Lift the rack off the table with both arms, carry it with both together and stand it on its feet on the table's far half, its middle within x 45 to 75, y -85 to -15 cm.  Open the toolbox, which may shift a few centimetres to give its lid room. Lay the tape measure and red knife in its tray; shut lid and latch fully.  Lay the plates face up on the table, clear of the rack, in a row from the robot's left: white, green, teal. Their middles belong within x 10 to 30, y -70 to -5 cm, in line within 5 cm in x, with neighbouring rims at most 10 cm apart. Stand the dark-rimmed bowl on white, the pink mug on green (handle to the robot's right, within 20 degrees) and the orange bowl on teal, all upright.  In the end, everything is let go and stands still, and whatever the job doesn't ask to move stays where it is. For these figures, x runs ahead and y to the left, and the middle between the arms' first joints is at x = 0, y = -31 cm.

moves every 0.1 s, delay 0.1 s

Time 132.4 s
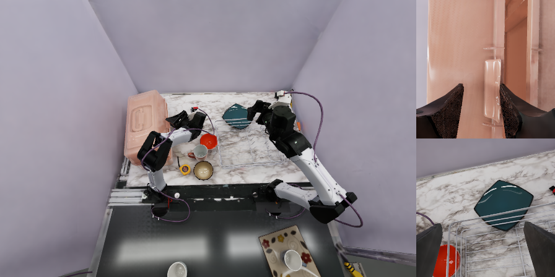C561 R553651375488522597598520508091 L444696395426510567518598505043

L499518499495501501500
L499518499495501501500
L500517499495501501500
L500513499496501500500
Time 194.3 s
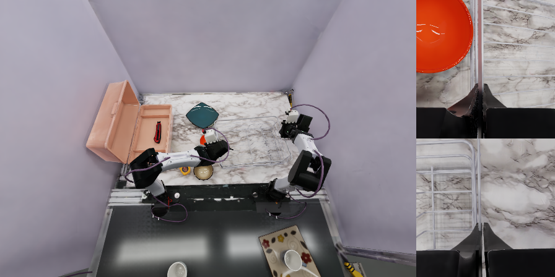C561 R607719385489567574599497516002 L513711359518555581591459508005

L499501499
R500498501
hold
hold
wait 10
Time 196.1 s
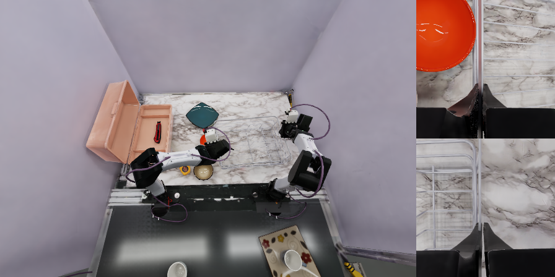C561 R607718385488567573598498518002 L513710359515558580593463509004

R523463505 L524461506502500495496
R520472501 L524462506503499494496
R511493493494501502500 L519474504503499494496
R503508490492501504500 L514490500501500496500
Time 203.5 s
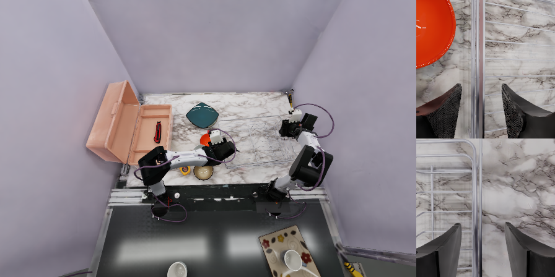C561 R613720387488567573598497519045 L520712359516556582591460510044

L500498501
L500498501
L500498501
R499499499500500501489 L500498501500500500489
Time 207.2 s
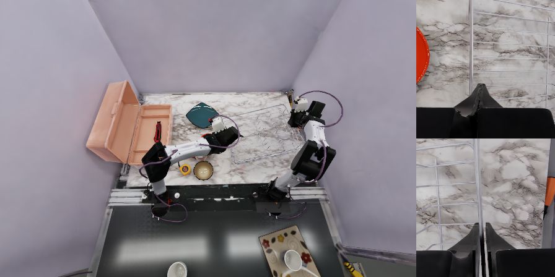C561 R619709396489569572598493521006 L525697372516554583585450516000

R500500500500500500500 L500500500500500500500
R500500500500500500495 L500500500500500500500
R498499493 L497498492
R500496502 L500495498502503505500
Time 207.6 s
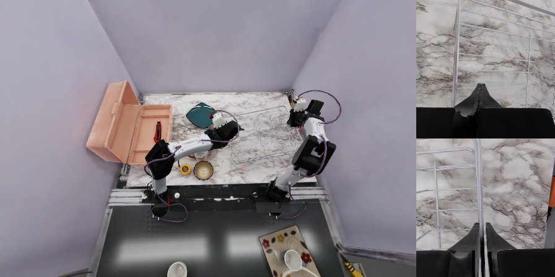C561 R619712397488571569597495522006 L528696378518552584579442519000

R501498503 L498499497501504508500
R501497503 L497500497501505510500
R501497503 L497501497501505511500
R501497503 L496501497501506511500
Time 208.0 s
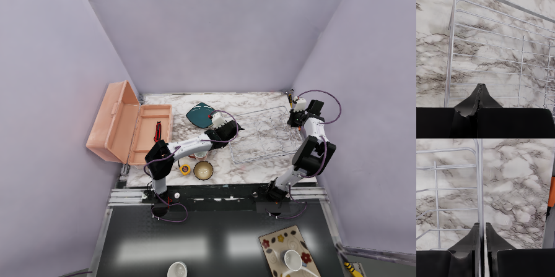C561 R619712397488571569597494523006 L528695378518551584577440520000

R501497503 L496502497501505511500
R501498503 L495505496501505511500
R501497503 L495506496501504510500
R501497504 L496506497501503508500
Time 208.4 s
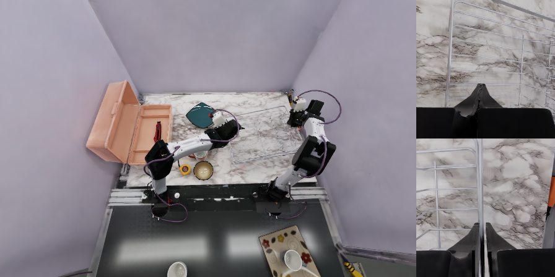C561 R619712397488571569597494523006 L528694378518551584580443518000

R500498504 L497504499501502505500
R500498504 L498502500500501503500
R500499503 L499502501
R500499503
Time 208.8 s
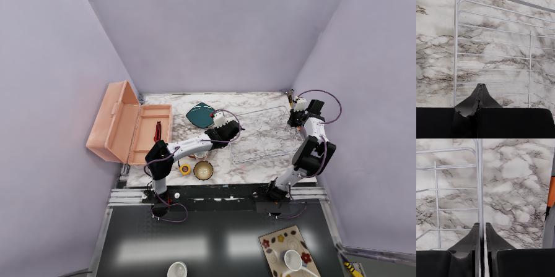C561 R620711398488571569597494522006 L528695377517552584584447515000

R500499502
R499499502
R500499502
R500498502
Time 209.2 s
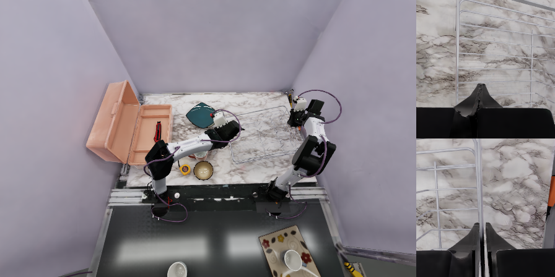C561 R620712398488572569598495522006 L527695377517552584584448515000

R500502502502499501520 L502501494500499503536
R501505502503499501520 L503503487499499508536
R501508503504498502507 L503506479498499513532
R497515498502496505491 L503512473497499517500
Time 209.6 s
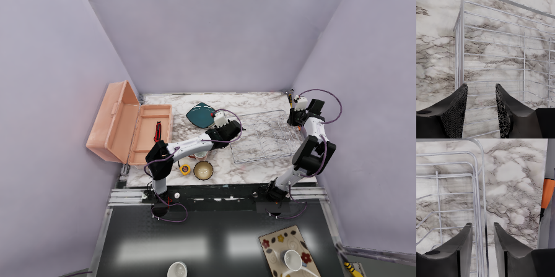C561 R622710400492569572598491520022 L529692375516552584586451514036

R495523493500496507485 L498518471496498520500
R493530490498495509492 L494520472496497522500
R490533488497495509488 L492519473497496522500
R488531488497495509495 L490517475497496521500
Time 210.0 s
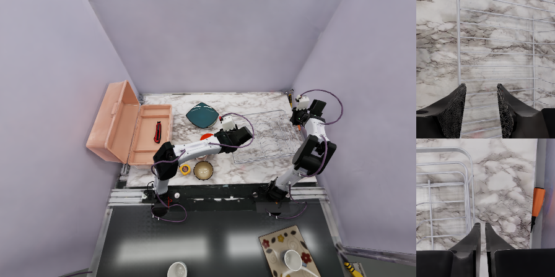C561 R624711402492566575597489520003 L533694368509555583592463514037

R487527488497495509500 L488515482498496517500
R487524489497496509500 L487514485498496515506
R487523488496496509500 L487512488498496514506
R487525487496496508500 L490511488499496513500
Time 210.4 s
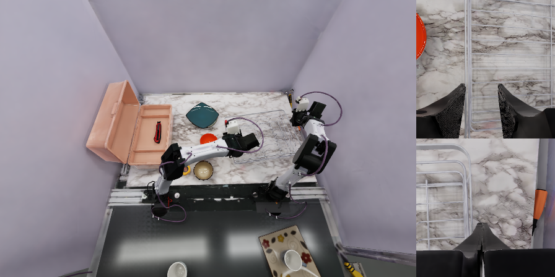C561 R625713402491564576597489521000 L534696362501557582596476515040

R487525486495496509500 L492510488499497511500
R487525486495496508500 L491511488499497511500
R488524486495496508500 L490510489499497510500
R487524486495497508500 L491509490499497510500
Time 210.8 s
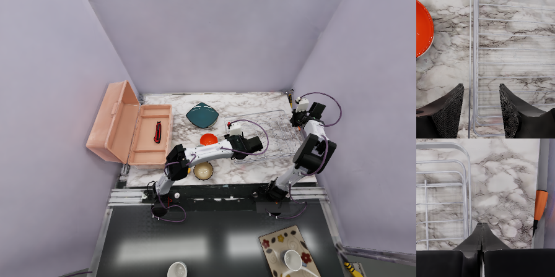C561 R625714403491564577597489521000 L534697359495558581597484517042

R487525486495497509500 L492509489499498510500
R487525486495497509500 L492509492500498509500
R487523486495497509500 L492508495500498507500
R487523486495497509500 L491508497500498506500
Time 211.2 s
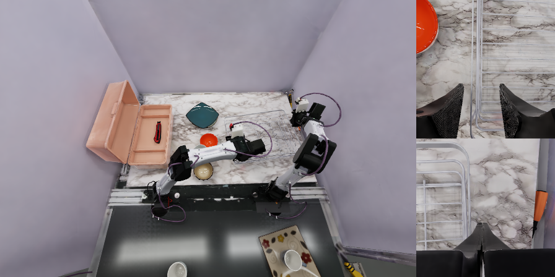C561 R625714403491563577597489521000 L534697356492558581598489517042

R486522486495497509500 L492507499500498504500
R486522485495497509500 L493506500501498504500
R486520486494497508500 L494506500501499504500
R485518488494497508500 L494506499500499504500
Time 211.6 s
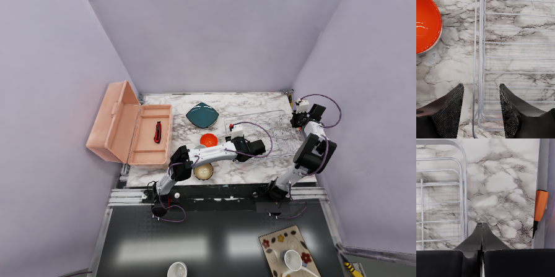C561 R626716401489563577597490521000 L533697356491558581598491518042

R485514491494497507500 L496506499500499503500
R489511492495498505500 L497505499
R493508494496499503500 L499503499
R497503497
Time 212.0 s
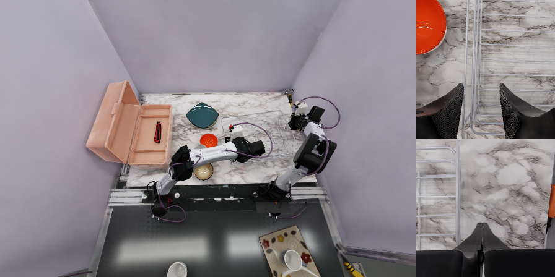C561 R623719399484565574597496524000 L532699356488558581598493519042

hold
R502496502
R503496503
R503496503
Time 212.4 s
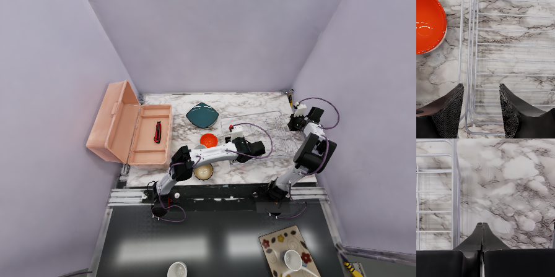C561 R622720398483566573597498524000 L532699356488558581598493519042

R503496503
R503496503
R503496503
R503496503
R503496503
R503483502 L493501498500501500500
R502471500 L488501496500502500500
R502470500 L488500495
R500463501502501497514 L490488496501502496500
R498461500503501497510 L495477497501503493500
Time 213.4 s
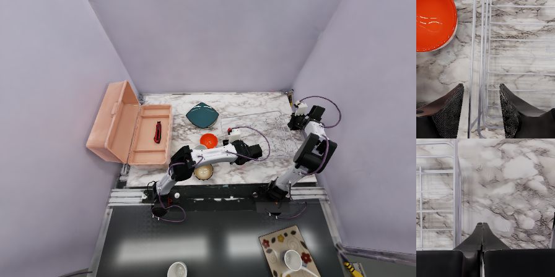C561 R622718398482568572597500524000 L528705355484558580598500519042

R496459500503501496509 L493477496501503493500
R497460501504501496500 L495480497501503494500
R495467502504501496529 L498484498501502495500
R494474502504501497529 L501486498501502495500
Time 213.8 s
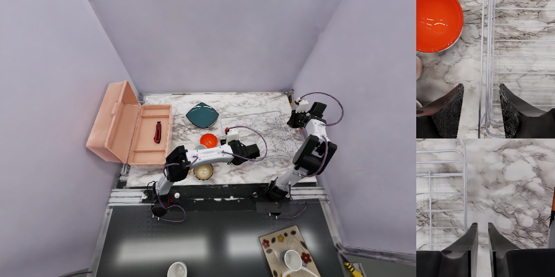C561 R620712398483568571597499524014 L526702354486558580598498518042

R493478502504501497522 L502487499500502495500
R489479502504500498500 L501487499500502496500
R489479502504500498500 L501486499501502496500
R489480502504500498500 L501487499500501496500
